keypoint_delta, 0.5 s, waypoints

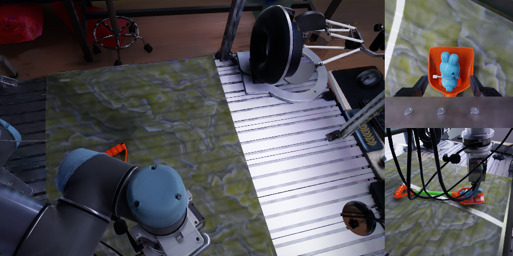R 9 725 57, 7 99 -10, -81 0 -58, 65. Camera 819, 7 89 45, 100 -7 0

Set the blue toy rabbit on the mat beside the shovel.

R504550496495501494501500500
